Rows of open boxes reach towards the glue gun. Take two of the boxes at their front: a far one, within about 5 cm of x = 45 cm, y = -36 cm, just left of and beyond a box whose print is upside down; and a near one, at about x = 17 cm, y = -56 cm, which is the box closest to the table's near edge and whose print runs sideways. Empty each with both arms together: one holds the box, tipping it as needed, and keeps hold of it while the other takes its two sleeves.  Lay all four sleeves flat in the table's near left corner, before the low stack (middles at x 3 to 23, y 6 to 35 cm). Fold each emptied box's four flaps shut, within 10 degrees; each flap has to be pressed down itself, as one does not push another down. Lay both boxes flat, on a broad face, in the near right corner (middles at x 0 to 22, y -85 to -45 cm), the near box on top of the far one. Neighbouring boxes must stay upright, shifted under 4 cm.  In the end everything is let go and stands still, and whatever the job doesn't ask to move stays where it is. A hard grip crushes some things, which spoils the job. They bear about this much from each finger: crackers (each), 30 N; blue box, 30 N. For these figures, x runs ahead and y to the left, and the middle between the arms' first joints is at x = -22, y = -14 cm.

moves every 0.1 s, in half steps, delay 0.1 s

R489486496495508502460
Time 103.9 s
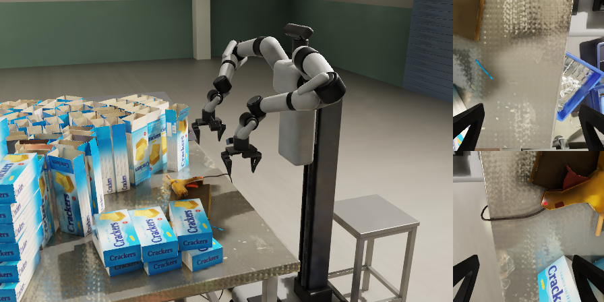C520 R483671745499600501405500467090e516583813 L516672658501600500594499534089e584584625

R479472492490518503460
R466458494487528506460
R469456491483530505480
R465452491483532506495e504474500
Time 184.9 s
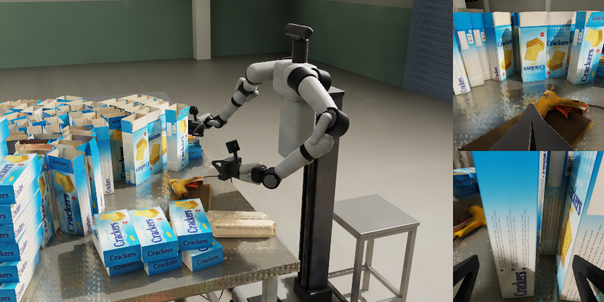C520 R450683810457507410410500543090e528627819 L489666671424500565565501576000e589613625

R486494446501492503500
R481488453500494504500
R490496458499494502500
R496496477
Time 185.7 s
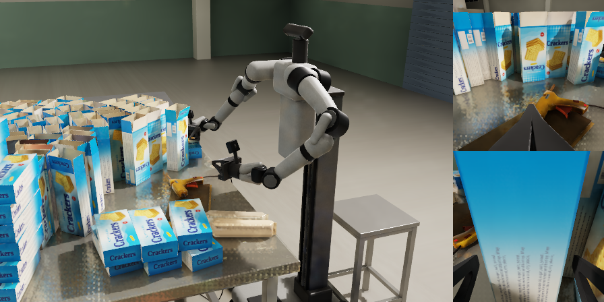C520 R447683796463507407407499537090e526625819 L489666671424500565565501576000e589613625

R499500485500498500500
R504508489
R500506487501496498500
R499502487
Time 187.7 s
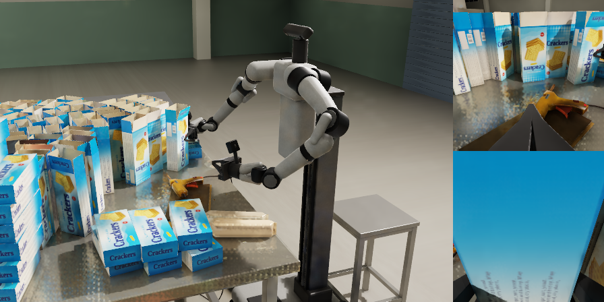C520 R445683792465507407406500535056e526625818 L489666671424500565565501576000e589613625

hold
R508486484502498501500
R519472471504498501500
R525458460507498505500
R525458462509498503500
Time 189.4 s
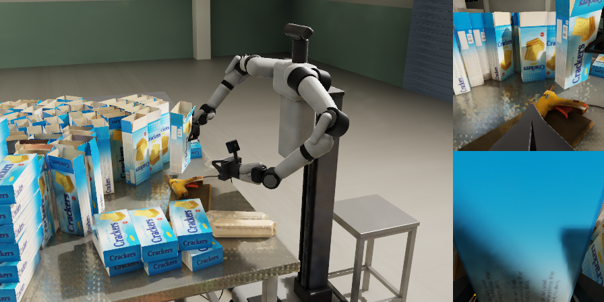C520 R453670752476525406403489522056e523601823 L489666671424500565565501576000e589613625

R501492439508496503500
R503484418507494505500
R500484447503494503500
R496488452503496503500
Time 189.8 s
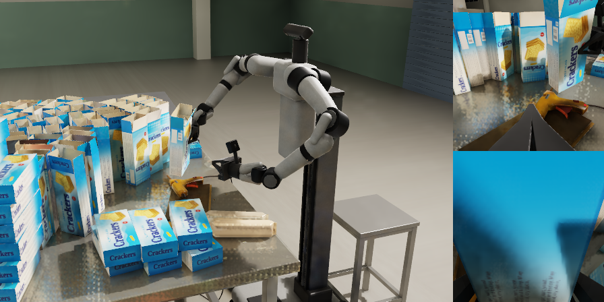C520 R454669741478530407403487518056e522601822 L489666671424500565565501576000e589613625

R499490438508496503500
R500484419507494505500
R500474415510490508500
R497482420516488508500
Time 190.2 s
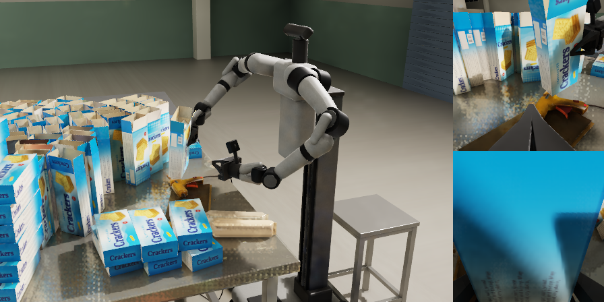C520 R454668729481536409402485514056e520603820 L489666671424500565565501576000e589613625

R499482446511492506500
R499482461512488507500
R500492470524484509500
R501490468528480510500
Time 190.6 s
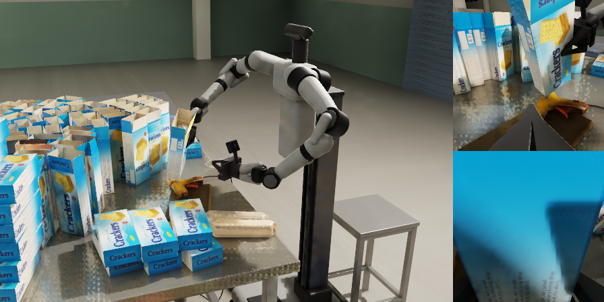C520 R453667721487550414402479503056e517604818 L489666671424500565565501576000e589613625

R502482467526478510500
R500486472528480510500
R501488473530480511500
R502486471528480510500
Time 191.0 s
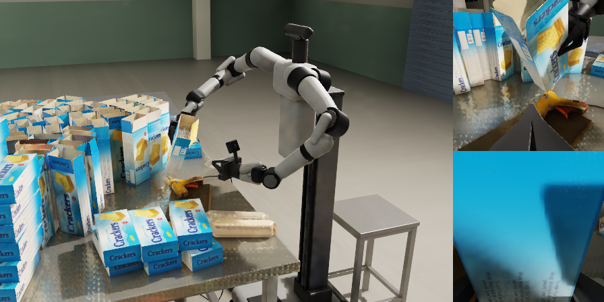C520 R453666717494565424404475487056e514602815 L489666671424500565565501576000e589613625

R500484470528480510500
R498486471528480510500
R500486470529478509500
R498486471531480509500
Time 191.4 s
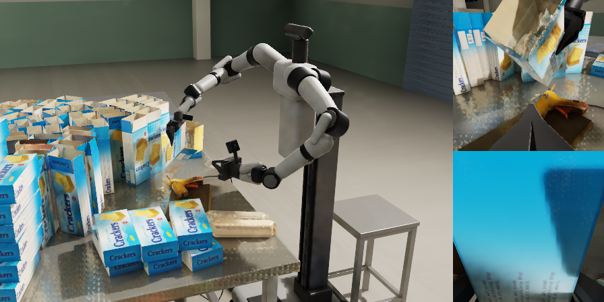C520 R454665713500580440409475467056e509601810 L489666671424500565565501576000e589613625

R495486473530480511500
R494486475530480511500 L500500500500500500540
R497486473530480511500 L501500498500498500540
R496486471528480510500 L501498498500498500540
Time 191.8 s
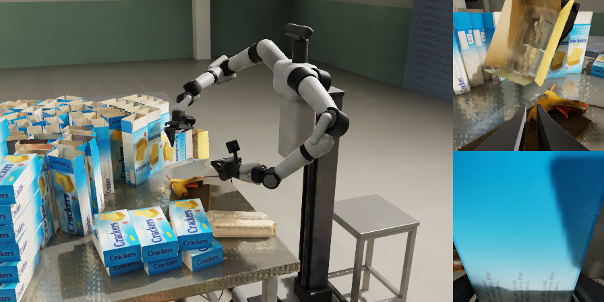C520 R455664709502592460416480449056e503600802 L489666671424500565565501576020e589613625

R495484473528480510500 L501498498501498498540
R494486475530482511500 L502496501501498498540
R494486475528482510500 L502496501502498501533
R495488479516488508500 L501498498500498500517
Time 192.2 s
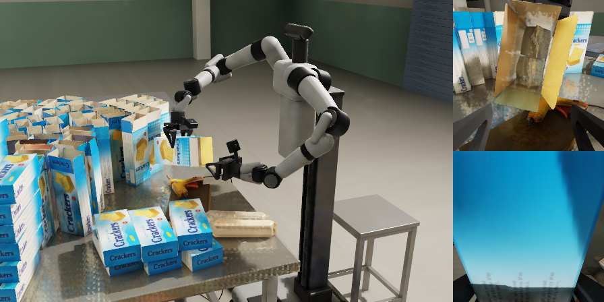C520 R454663705501598482425488435056e499597792 L489666671424501565565500576079e590612625

R496488482512490507500 L499496497500500500506
R498494489517490506500 L499496497
R499494485517488506500 L500496500
R498492482512490507500 L499496502
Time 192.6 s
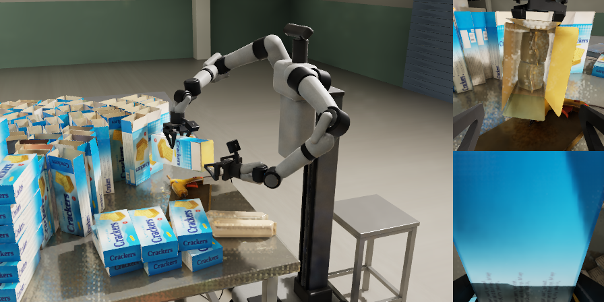C520 R454662703498600494430494429056e497594786 L489666671423501564564500577089e590612625

R497490484512490507500e493476467 L499494502
R497492486515490506500e494472464 L500496500
R499490485511490504500
R501490485503494503500
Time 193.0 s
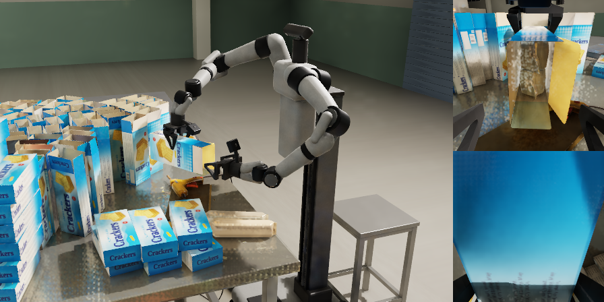C520 R454662702496600503434500425056e495591780 L489665671423500564564500577089e590612625

R498494493
hold
R496498499
hold
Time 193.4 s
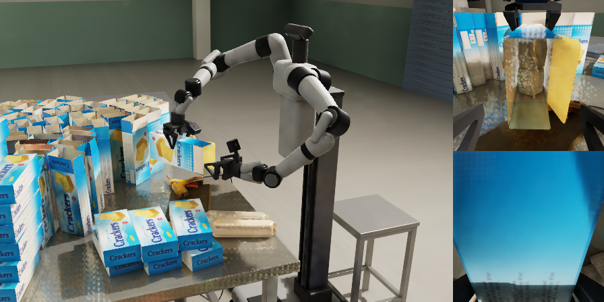C520 R454661701495600504435500424056e495590779 L489665671423500564564500577089e590612625

hold
hold
hold
hold
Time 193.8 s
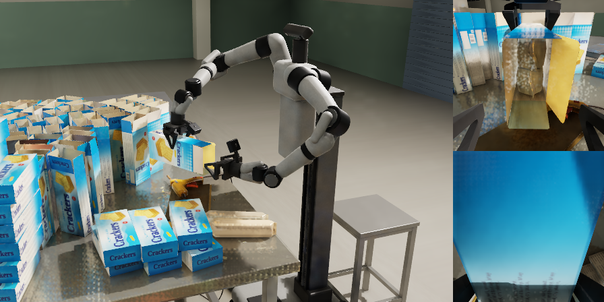C520 R454661700494600504435499424056e495590779 L489665671423500564564500577089e590612625

hold
R501494498505498504500 L491506512497498497500
R503488499508498507500 L483512523492498493500
R504474495512500515500 L473514533494498500500
R501464496517502523500 L467510537498500506500
R509454486520500527500e508436456 L469512531503498510500
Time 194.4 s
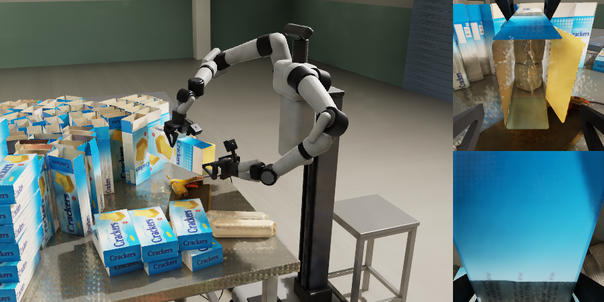C520 R454658701487598512435501424056e495587776 L487667676424505565565501576089e588614626

R511452483521500529500e512428445 L473510522508496514500
R509448480519500528500 L482506515516498521500
R507450481517500528500 L490502509520498527500
R507464486517500523500 L495506507518498521500
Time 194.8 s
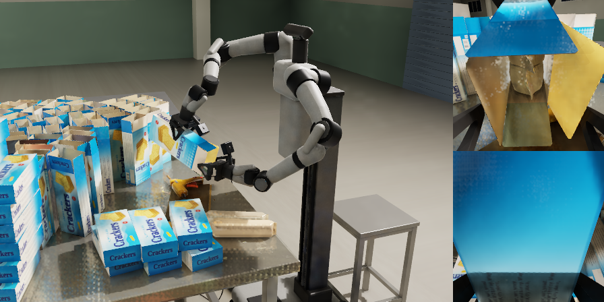C520 R457650698468591527436501423056e497575766 L482669679423492564564503577089e585624629

R510474489514502520500e525450445 L497506508517500517500
R505484493507502511500e523454460 L496500505510500512500
R499486491 L494498498504498506500
R493492495 L496498499
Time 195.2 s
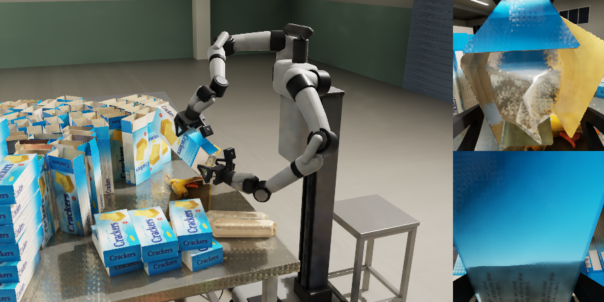C520 R459646697459584535436501423056e501568758 L482670680425479563564502577089e584633633

L497498497
R496510505493502495500 L497496497495498496500
R493516506489502490500 L499498497491498490500
R489528513484502479500e493508531 L501496496485498484500
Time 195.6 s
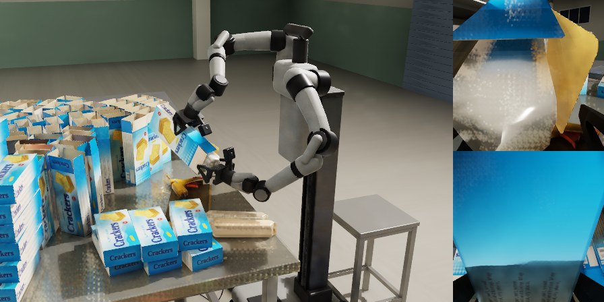C520 R457645697459585533436499423056e501568759 L482669681424481563564502577089e584631633

R488538515480502473500e492514540 L503498492480500478500
R486540516478502473500 L503496491477500475500
R484542515476504472500 L500492487475498476500
R492540516483504477500 L504486484478498479500
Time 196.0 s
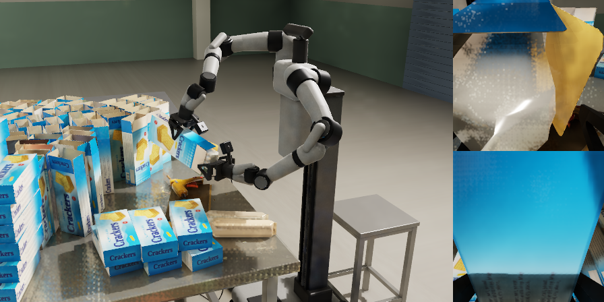C520 R455651698474594520437499422056e499571766 L483670680424502564564502576089e585620628

R495532513487504483500 L505478481481498482500
R498524506488500485500 L506476479484498481500
R497520501486500486500 L506476479484498481500
R496516505491502490500 L504484484489498490500
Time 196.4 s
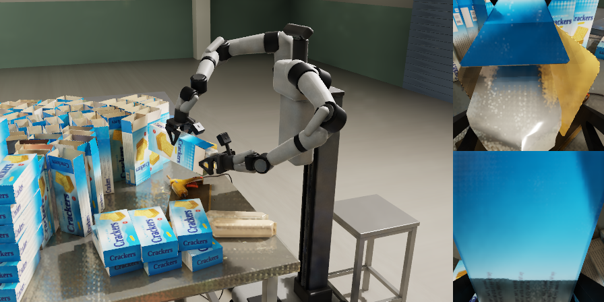C520 R454656699485598512437500422056e497576771 L484666678426521563565502576089e587607624

R500514506496504492500 L502486488491496495500
R502508501496502494500 L503490491492496493500
R503506499496500494500 L502486490494498493500
R500506500496502494500 L499486487495498496500
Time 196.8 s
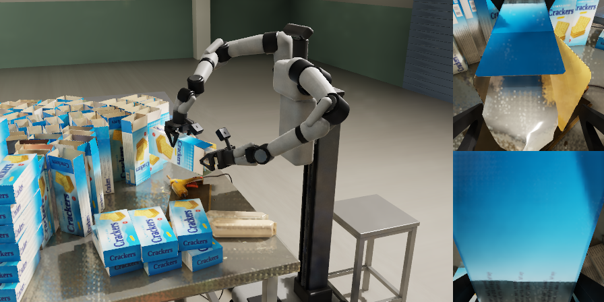C520 R454658700489599509437500423056e497577772 L485663676427529562565503576089e588600623

R499506502495502496500 L503490491496498494500
R499508502 L504490495496500494500
R499506502497502497500 L504490495495500496500
R503506499496502494500 L504492495496500494500
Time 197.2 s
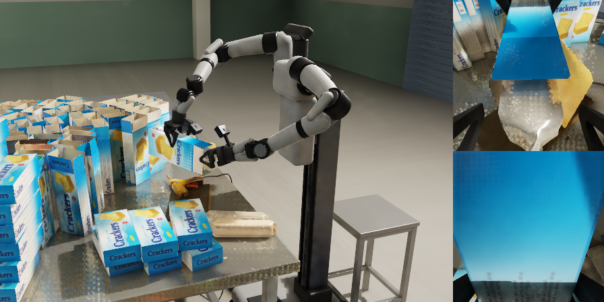C520 R454659700490599508436500423056e497578773 L485661675427533560564503577089e589597623

R503504499495502496500 L503496497498500495494
R502504501 L501498498498500499494
R499504502 L502500501500500500489
R501504503 L502500501500500500489
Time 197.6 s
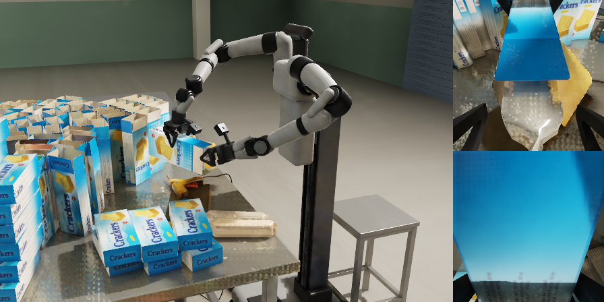C520 R454659700491599507436500423056e497578773 L485660674428535559564503577082e589595623

L502500501500500500489
L502502501500500500489
L502502501500500500489
L502500501500500500489
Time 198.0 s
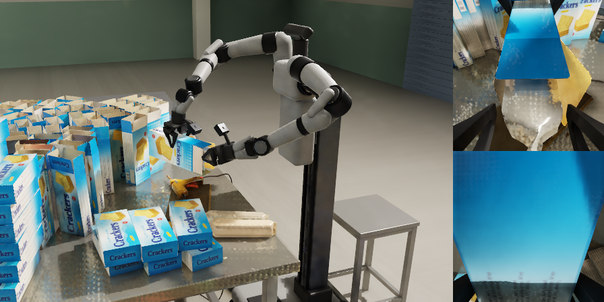C520 R454660701492599506435500424056e497579774 L485660674428536559564503577063e589595623

L500500500500500500489
L500500500500500500489
L500500500500500500489
L500500500500500500489
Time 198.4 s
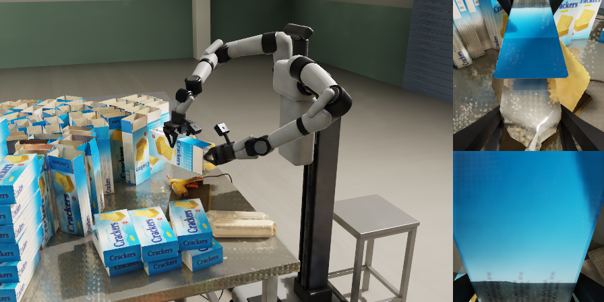C520 R454660701492599506435499424056e497579774 L485660674428536559564503577048e589595623

L500500500500500500494
L500500500500500500494
L500500500500500500494
L500500500500500500505
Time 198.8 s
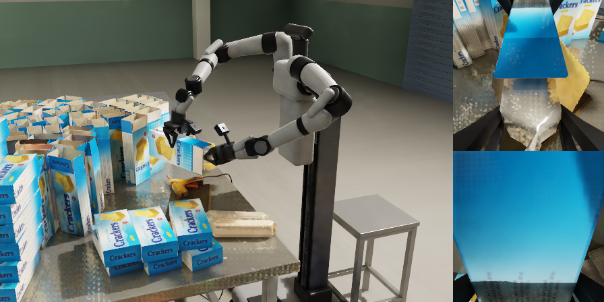C520 R454660701492599506435499424056e497579774 L485660674428536559564503577048e589595623

hold
hold
L512500492
L522498480
L540498468
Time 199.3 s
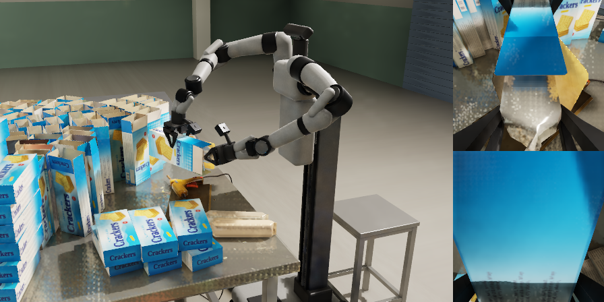C520 R453659701492599506435499424056e497579774 L487660673428536559564503577048e591593623

L549496460
L555500454
L557500451
L540502466
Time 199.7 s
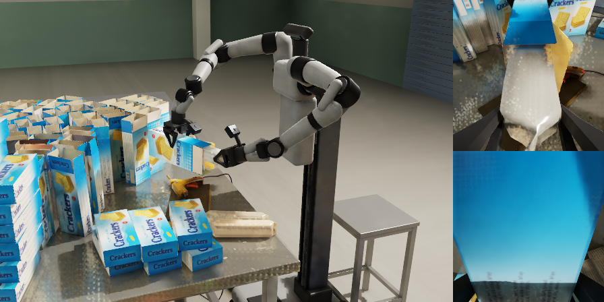C520 R453659701492599506435499424056e497579774 L496659665428535560565503576048e596586624

L541504464
L548500458
L542504462
L542506462
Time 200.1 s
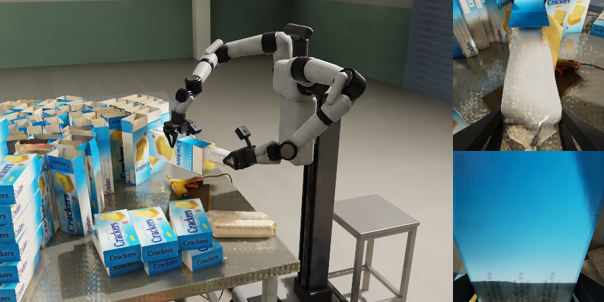C520 R454659701492599506435499424056e497579774 L505659658428535560565503576048e600581626

L549502459
L544504463
L542504460
L548500456
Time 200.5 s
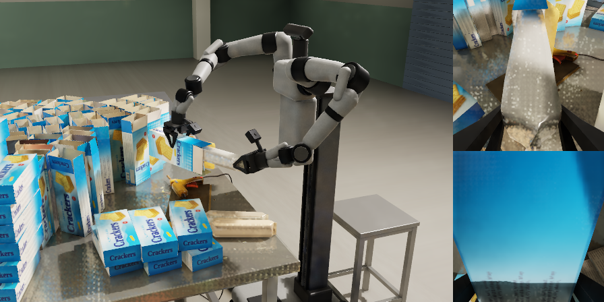C520 R454659701492599506435499424056e497579774 L513659651428535560565503576048e603577627

L542504462
L542504460
L548498458
L545504459
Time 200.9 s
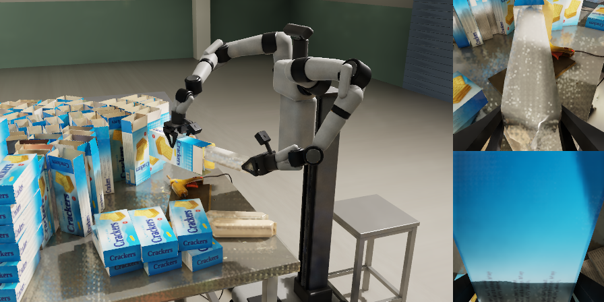C520 R454659701492599506435499424056e497579774 L522659644428535560565503576048e604574628

L544510456499494497500
L546510455500494500500
L542514462501494498500
L534528461501484498500
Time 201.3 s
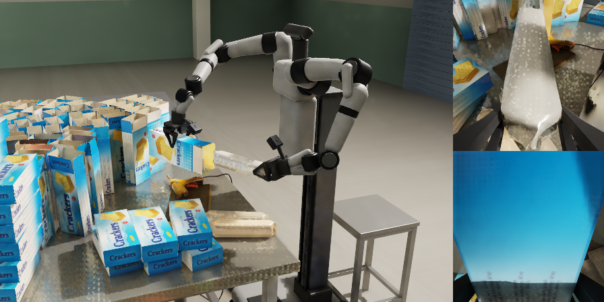C520 R454659701492599506435499424056e497579774 L531661636426536558563503578048e605574629

L525540460502476501500
L521538467501478498500
L512540474502478501500
L508546467501470503500
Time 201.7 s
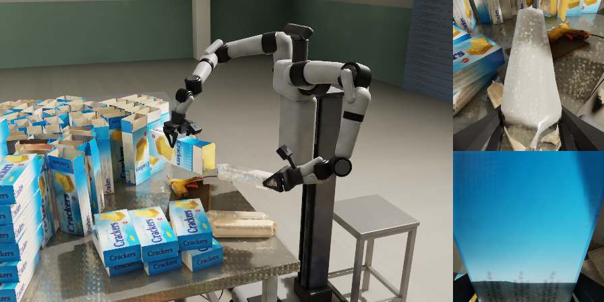C520 R454659701492599506435499424056e497579774 L537667629420537547552502586048e604577628

L511546470503474499500
L513548475503476499500
L509550463499468502500
L511544470502474501500
